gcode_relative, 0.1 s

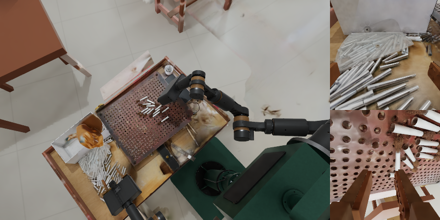R 568 10 112, 34 39 -86, -29 91 30, 18. L 436 428 76, 93 1 -36, 0 -100 -3, 72. Camera 316 202 1016, 20 -17 -96, -65 -76 0

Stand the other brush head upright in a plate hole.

T1 G91 G1 X4.4 Y0.3 Z-0.1 A5.3 B5.7 C-6.9 S16.8
